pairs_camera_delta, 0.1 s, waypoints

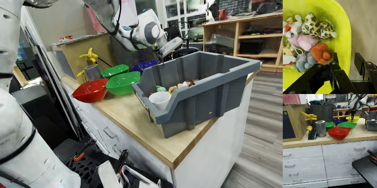R 182 -150 818, 51 66 56, -79 61 0, 35. Camera 351, -22 -86 -46

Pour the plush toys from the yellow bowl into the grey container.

position x=+0 y=-2 z=+1 rotation rx=+0.3 ry=-0.1 rz=+0.0 grip=-34
